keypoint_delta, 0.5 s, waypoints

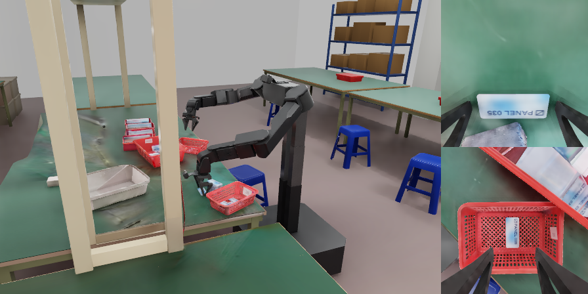R -211 652 2141, -16 93 -34, -92 -2 38, 49. L -95 792 1534, -7 100 -2, -32 0 95, 99. Camera 807, 0 34 94, 100 0 0

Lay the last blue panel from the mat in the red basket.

R500500500504500498496500501 L501507501504502494501500503
